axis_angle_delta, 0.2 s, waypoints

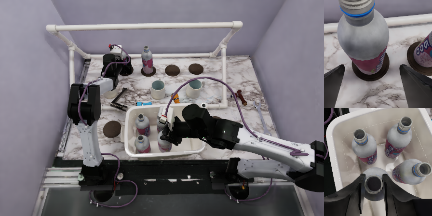R 129 16 224, 21 84 -49, 97 -24 1, 26. L 616 246 105, 95 -13 -28, -13 -99 1, 92. Camera -112 25 855, 49 -1 -87, -2 -100 0

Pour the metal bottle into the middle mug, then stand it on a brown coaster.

right position: -1.0 -2.3 6.9; rotation: -0.88 0.22 -0.42 5.2; gripper: 1.9
left position: -7.3 -1.9 6.2; rotation: 0.00 -0.19 -0.98 12.1; gripper: 9.2
